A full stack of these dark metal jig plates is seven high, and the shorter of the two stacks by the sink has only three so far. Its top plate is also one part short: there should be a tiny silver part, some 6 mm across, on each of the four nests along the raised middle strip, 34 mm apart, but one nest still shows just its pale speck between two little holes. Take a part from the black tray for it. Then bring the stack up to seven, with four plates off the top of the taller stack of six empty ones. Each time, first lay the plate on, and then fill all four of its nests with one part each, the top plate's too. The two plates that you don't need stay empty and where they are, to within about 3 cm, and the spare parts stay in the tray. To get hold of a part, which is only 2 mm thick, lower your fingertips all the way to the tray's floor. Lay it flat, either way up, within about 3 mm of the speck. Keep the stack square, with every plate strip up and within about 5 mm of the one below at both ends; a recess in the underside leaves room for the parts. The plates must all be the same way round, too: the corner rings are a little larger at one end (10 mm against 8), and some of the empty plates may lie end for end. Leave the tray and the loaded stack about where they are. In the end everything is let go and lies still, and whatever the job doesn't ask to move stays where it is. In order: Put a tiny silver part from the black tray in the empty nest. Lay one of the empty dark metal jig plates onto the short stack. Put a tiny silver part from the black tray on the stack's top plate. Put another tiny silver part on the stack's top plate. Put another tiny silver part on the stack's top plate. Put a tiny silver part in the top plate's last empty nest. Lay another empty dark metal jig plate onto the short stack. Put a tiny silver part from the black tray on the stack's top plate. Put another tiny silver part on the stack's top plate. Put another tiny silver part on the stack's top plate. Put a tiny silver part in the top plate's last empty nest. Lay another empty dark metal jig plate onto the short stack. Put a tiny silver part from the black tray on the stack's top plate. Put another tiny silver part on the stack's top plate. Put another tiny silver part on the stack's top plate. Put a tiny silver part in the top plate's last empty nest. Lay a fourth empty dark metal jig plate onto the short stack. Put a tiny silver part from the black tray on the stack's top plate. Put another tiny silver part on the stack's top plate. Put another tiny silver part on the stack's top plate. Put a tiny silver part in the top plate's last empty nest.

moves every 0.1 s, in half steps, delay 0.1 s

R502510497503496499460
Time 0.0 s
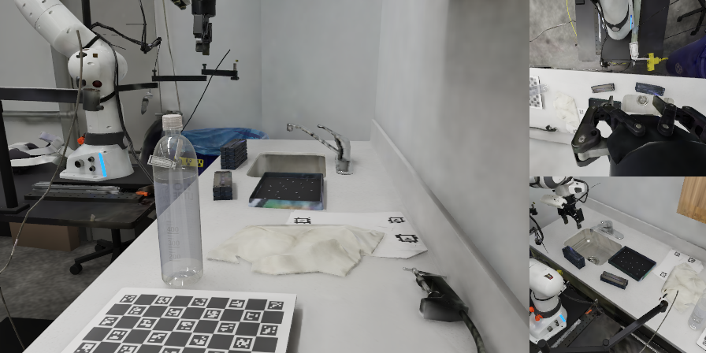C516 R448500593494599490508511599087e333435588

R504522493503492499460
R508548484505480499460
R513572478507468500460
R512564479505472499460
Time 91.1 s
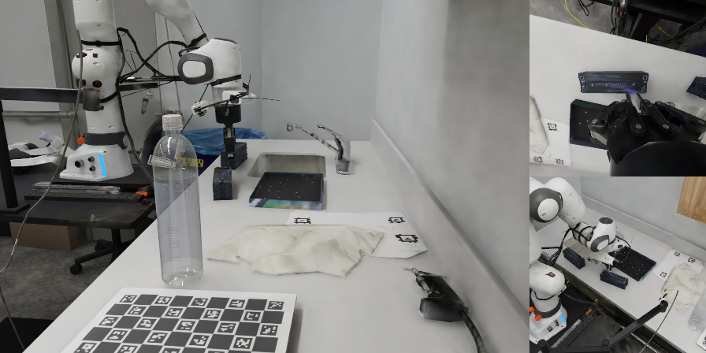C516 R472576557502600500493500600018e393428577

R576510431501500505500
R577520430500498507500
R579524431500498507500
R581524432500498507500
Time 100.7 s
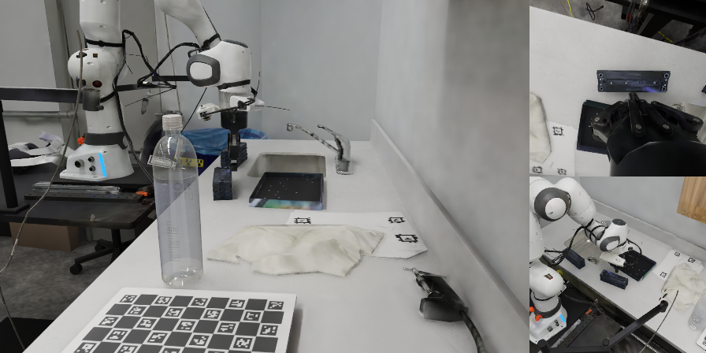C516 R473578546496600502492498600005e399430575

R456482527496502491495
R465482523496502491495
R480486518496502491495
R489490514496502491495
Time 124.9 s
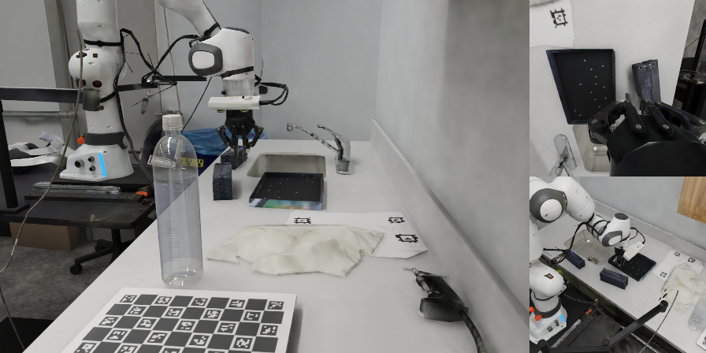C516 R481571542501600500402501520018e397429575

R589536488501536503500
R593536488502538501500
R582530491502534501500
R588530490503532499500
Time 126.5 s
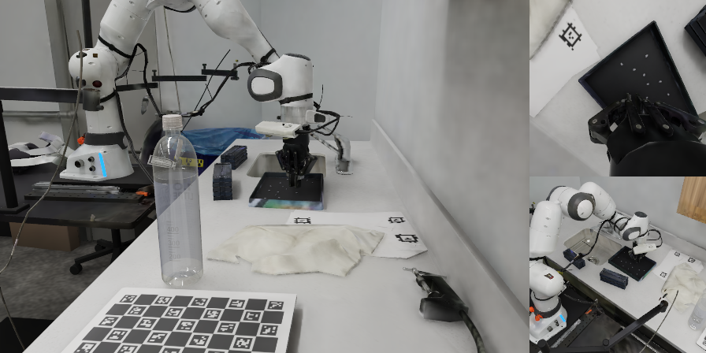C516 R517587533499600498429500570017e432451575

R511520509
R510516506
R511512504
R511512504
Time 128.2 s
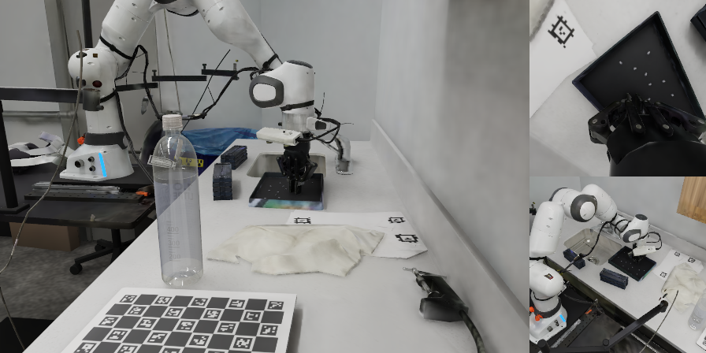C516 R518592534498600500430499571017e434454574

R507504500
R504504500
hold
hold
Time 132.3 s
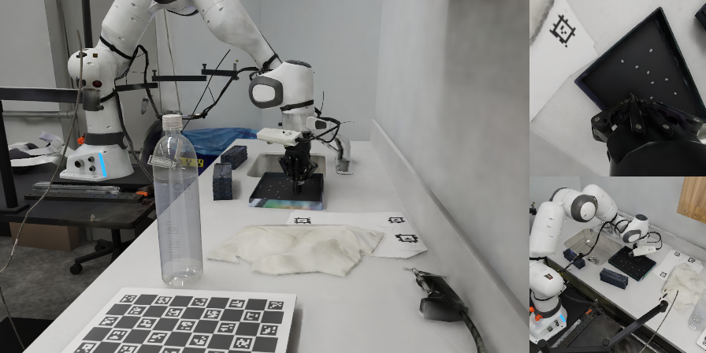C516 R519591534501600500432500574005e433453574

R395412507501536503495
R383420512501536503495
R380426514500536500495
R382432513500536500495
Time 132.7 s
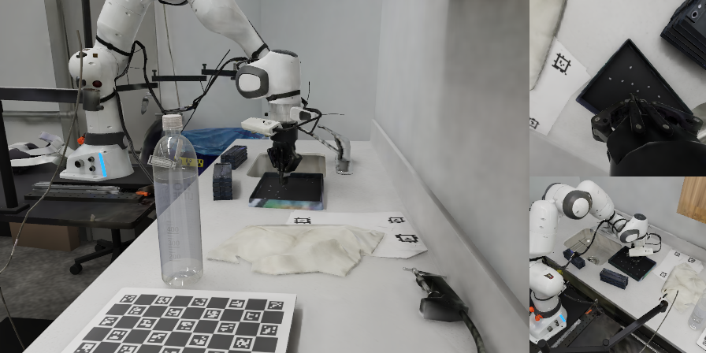C516 R508584532500600501445499584005e426446575

R382436513498538499495
R382438513498538499495
R387440514498538499495
R388444517499536497495
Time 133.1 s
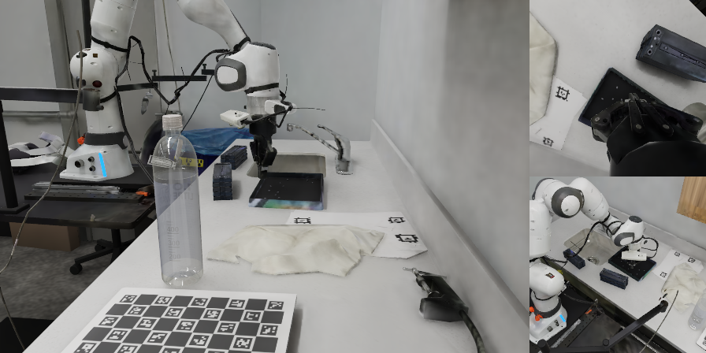C516 R495580532499600500459500591005e417439575

R389446518501534498495
R395450519502530497495
R414454519502524497495
R428464520500524496495
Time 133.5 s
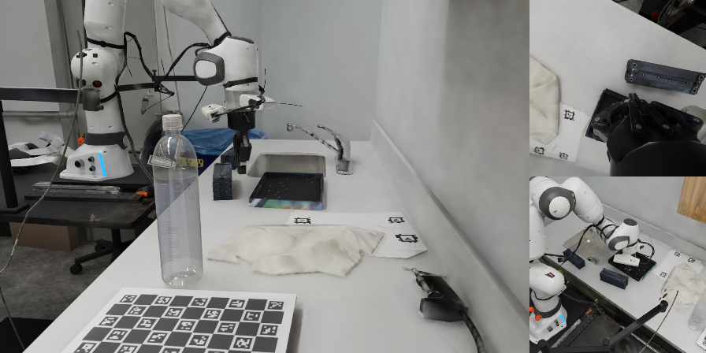C516 R479576531498600500476500597005e405432574

R438472519500524496495
R445478518500524496495
R453482516502522497495
R466486514501516498495
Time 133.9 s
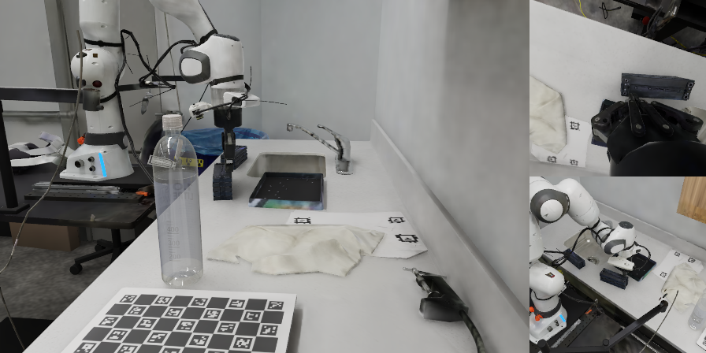C516 R472575532499600500486500599005e398430574

R478492513501510498495
R485496510499506497495
R490494508
R493492508
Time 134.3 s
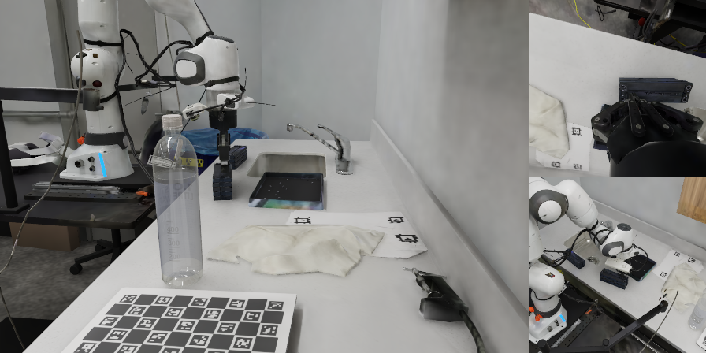C516 R468576533499600500491500600005e396429573

R494490506
R496490507
R496490507
R496490507
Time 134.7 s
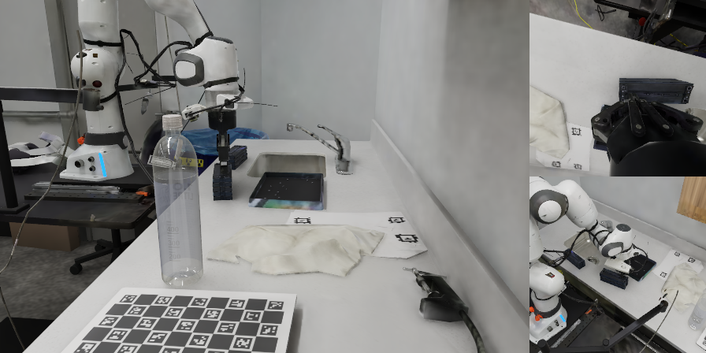C516 R468577533500600500492500600005e396429573

R496492507
R496490507
R497490505
R497492505
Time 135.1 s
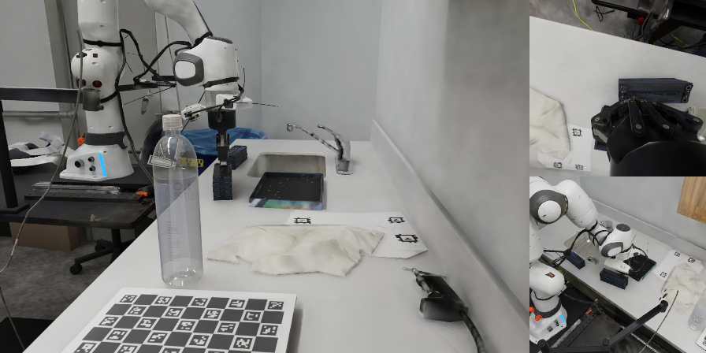C516 R468577533500600500493500600005e396429573

R496494502
hold
R498500499
R500504500
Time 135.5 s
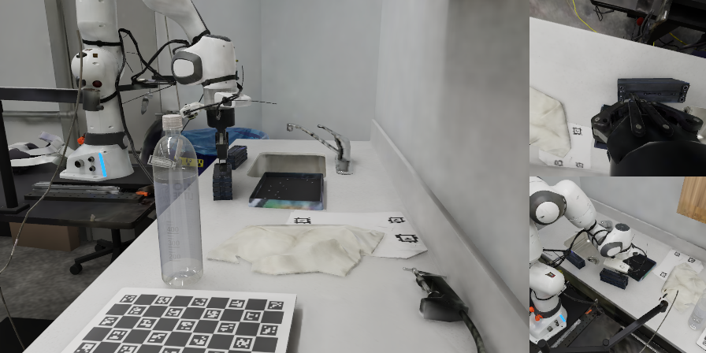C516 R467575534501600500493500600005e394429573

R501506498
R501506498
R501508498
R501508498
R501510498
R504510498
R504510498
R504510498
R504510498
R504510498
R505510496
R505510496
R504508498
R505506499
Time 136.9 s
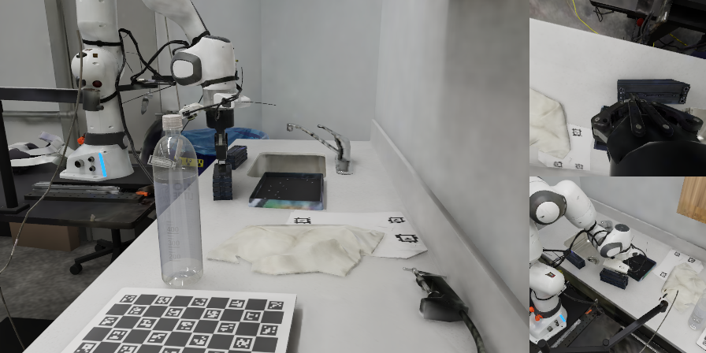C516 R467576534500600500493500600005e395429573

R507502500
R507500500
R507498500
R505498499
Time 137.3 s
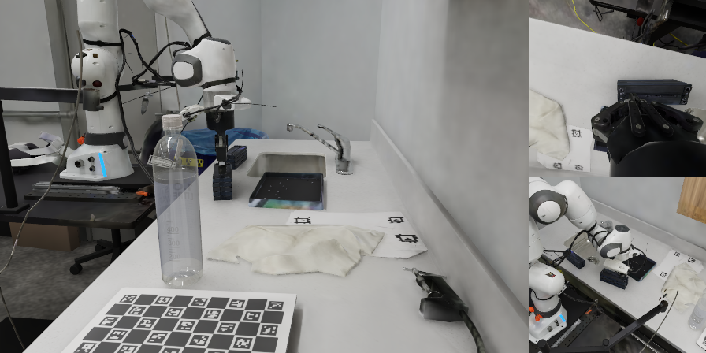C516 R467577534500600500493500600005e396429573

hold
hold
hold
hold
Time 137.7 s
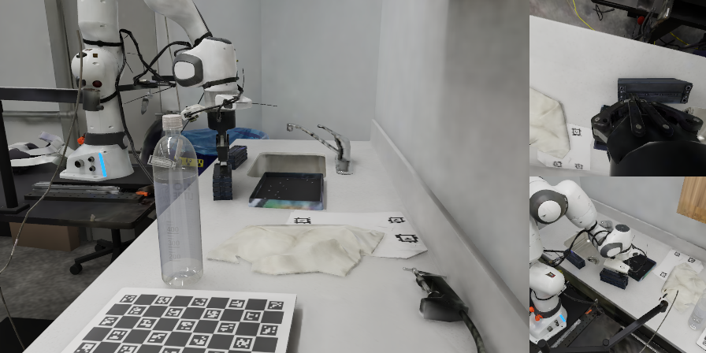C516 R468577533500600500493501600005e396429573

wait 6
R497500501502500501514
R497500501502500501513
R497500501502500501512
hold
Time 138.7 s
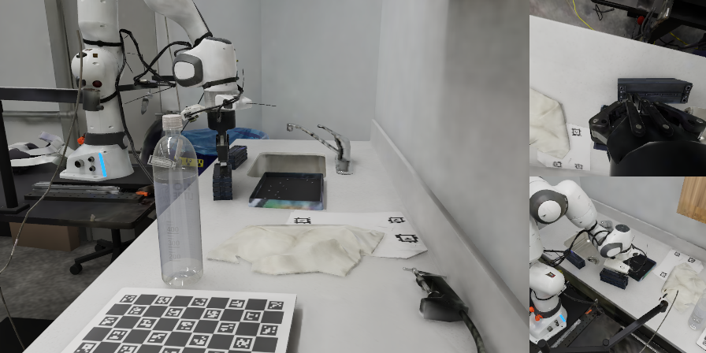C516 R468577533500600500493500600016e396429573

hold
hold
hold
hold
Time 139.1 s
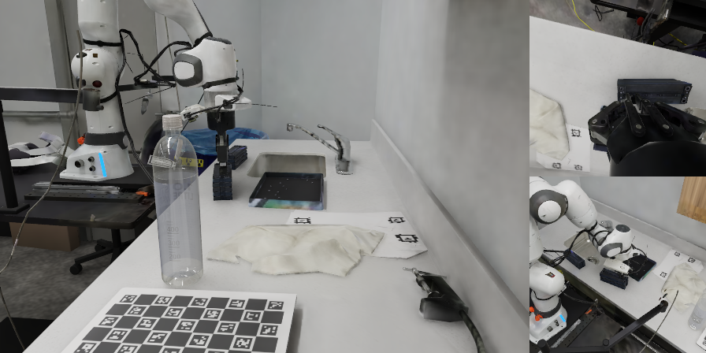C516 R467577534500600500493500600018e396429573

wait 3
R500486500
R500474500
R527462505
R552454510
R554458511
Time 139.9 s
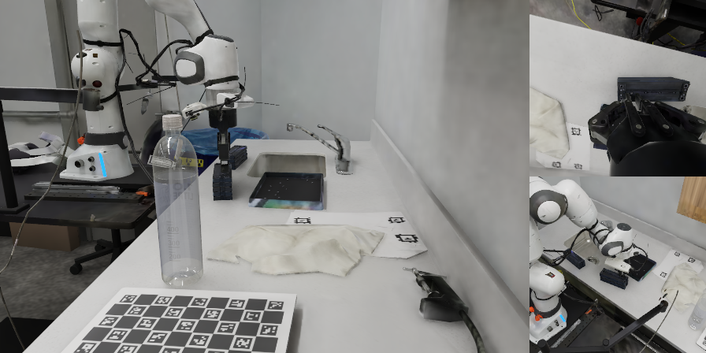C516 R468576534500600501493499600018e396429573

R565478516
R573500518
R584518520
R570526516
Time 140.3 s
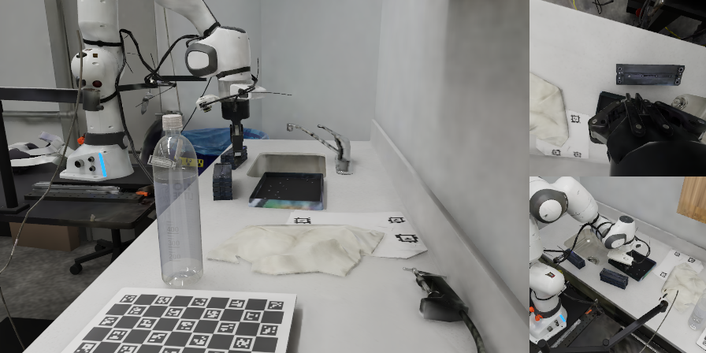C516 R479570536501600502491498600018e398430574

R573534514495504504500
R579538512
R591538515
R575530510
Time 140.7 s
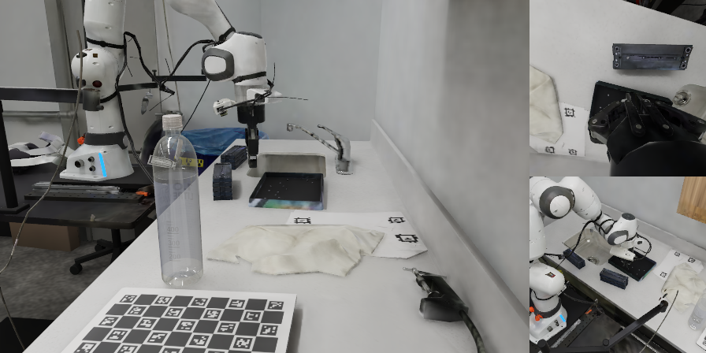C516 R489574538501600501491499600017e407433576

R575534510
R578538510
R584540511
R572534508
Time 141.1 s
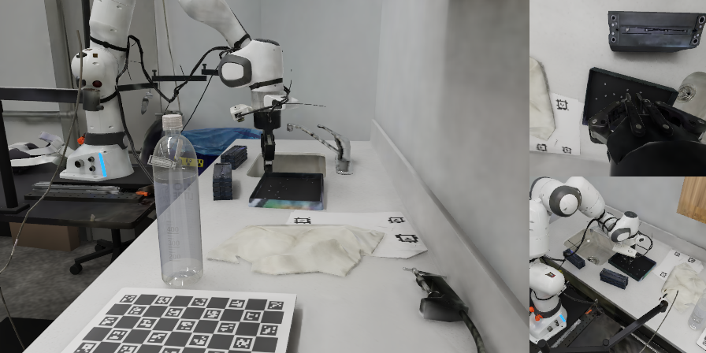C516 R500578541500600501491499600017e417438578

R561540504
R547542500
R540540499
R534536497
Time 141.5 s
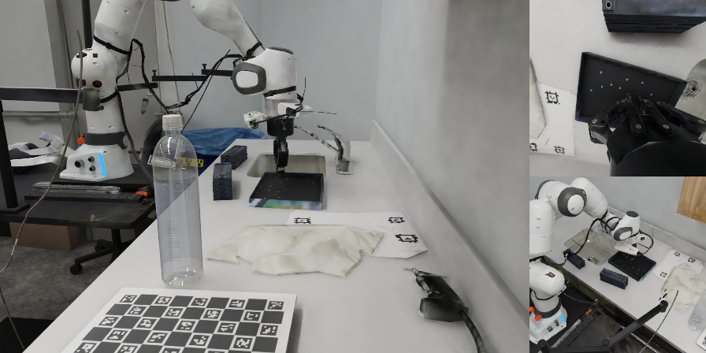C516 R508584543500600501491499600017e424444579

R528526496
R520522493
R513520494
R510518495
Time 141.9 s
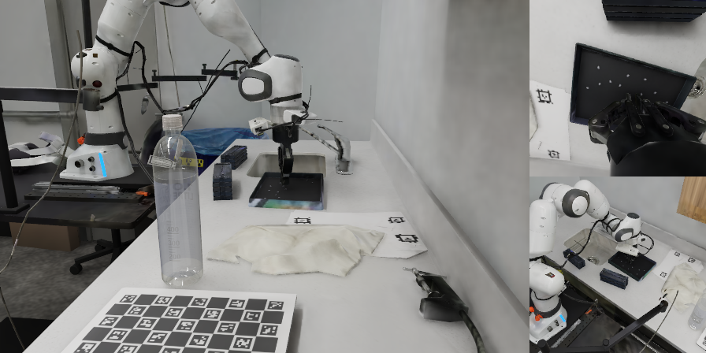C516 R511588543499600501491499600017e428447579

R509514493
R509510493
R510508495
R510506495
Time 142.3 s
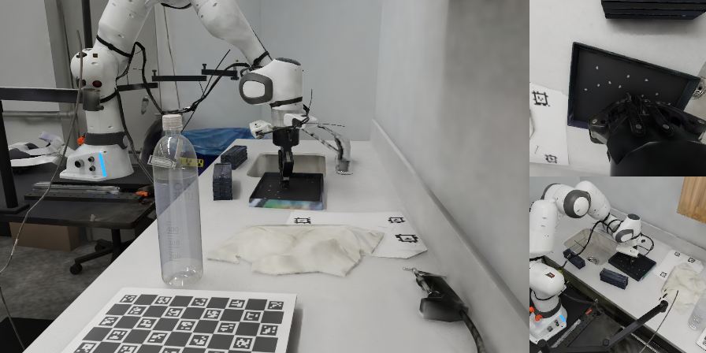C516 R511590543498600501491499600017e430449578

R511506493
R510506492498504496500
R510506492498504496500
R510506492496502495500
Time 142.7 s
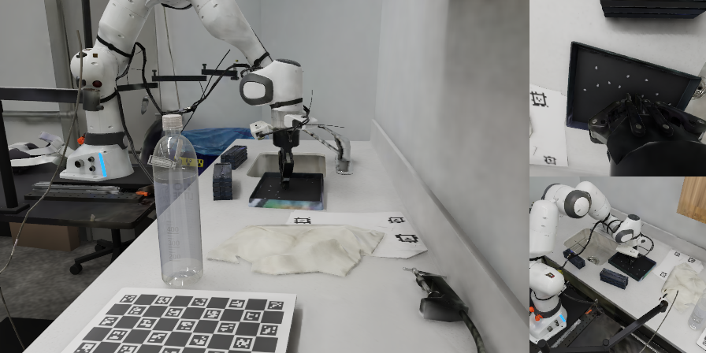C516 R511591543498600502492498600017e430449578

R510506492496502495500
R510506492496502495500
R510506492496502495500
R510506492496502495500
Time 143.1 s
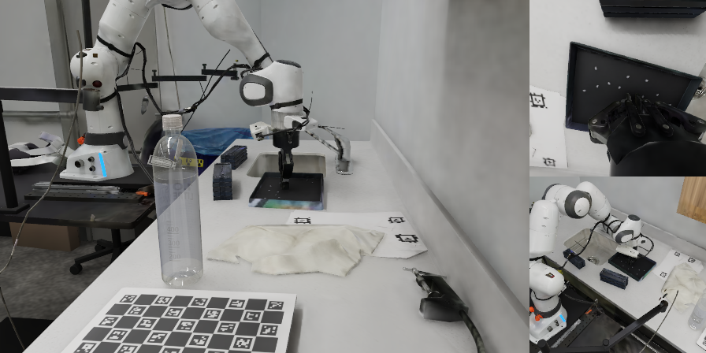C516 R511592543498600502492498600017e430450578

R512504491496502495500
R512504491496502495500
R510504492496502495500
R506504494
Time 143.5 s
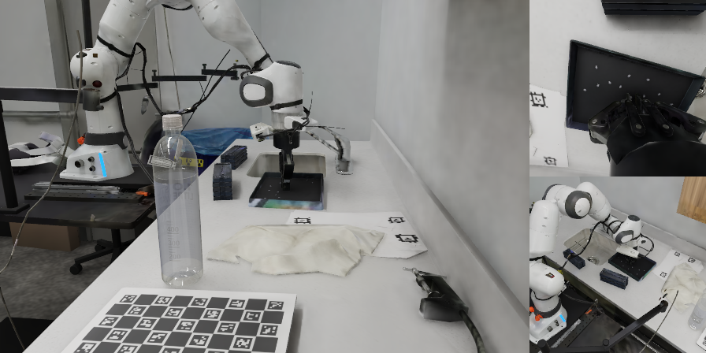C516 R511592543499600501492499600017e431450578

R501504498
hold
R497504501
R497504501
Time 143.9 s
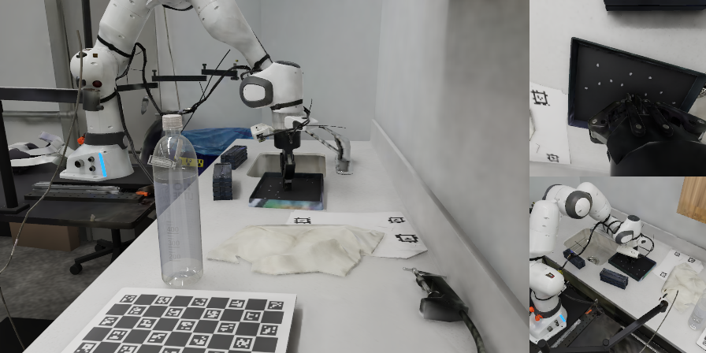C516 R512592542500600500492500600017e431450578

R497504501
R497504501
R497504501
R497504501
R497504501
R497504501
R497504501
R497504501
R497504501
R497504501500500500482
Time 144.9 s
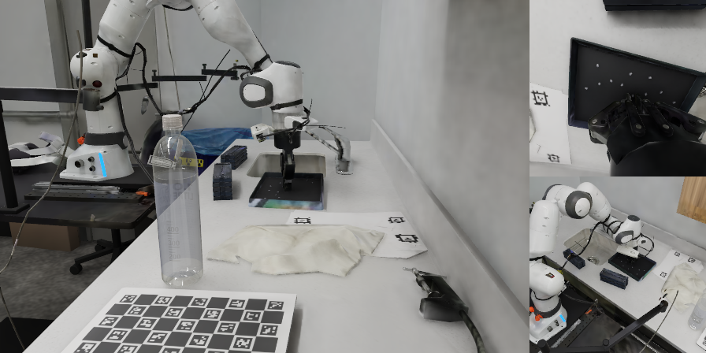C516 R512592542500600500493500600017e431450578

R497504501500500500482
R496504500499500502485
R494504494499500502495
R494504494
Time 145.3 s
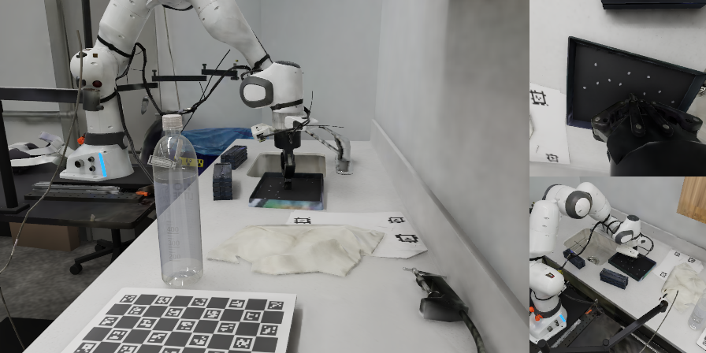C516 R513592543501600500493500600003e431450578

R494504494
R494504494
R494504494
R494504494
R494504494
R494504494
R494504494
R494504494
R494504494
R494504494
R494504494
R494504494
R494504494
R494504494
R494504494
R494504494
R494504494
R494504494
R494504494
R494490494
R494478494
R474448493
R453418493
R426408495
R407402503
R391408511
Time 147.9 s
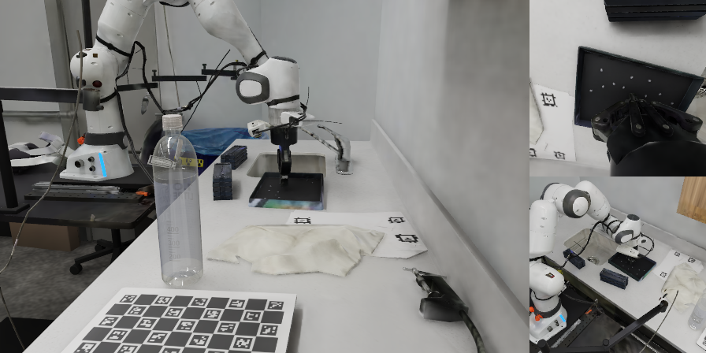C516 R509588541501600499494501600003e427447578

R409426515
R406434516
R405438515
R397438513
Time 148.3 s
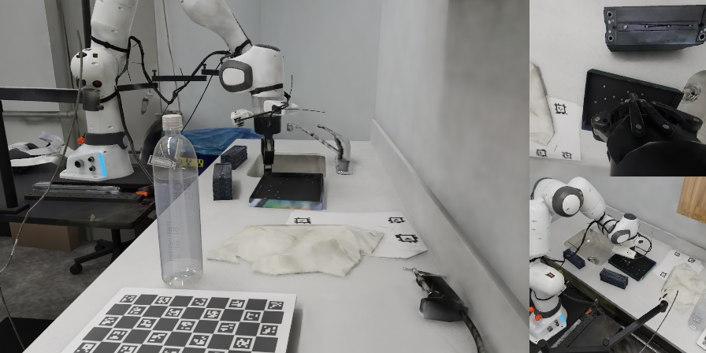C516 R497581541499600500494500600003e417438577

R416444512
R412444515
R409446515
R406448513
